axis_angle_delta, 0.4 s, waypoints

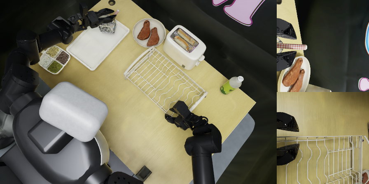R 401 -177 131, 0 57 -82, 100 0 0, 30. L 621 463 138, 92 -30 -24, -31 -95 0, 27. Camera 150 -194 1228, 19 19 -96, 69 -72 0

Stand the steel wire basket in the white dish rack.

right position: 0.0 0.0 0.0; rotation: 0.38 -0.31 0.87 0.1; gripper: 2.9
left position: -0.7 0.1 0.4; rotation: 0.52 0.59 -0.62 1.5; gripper: 2.8
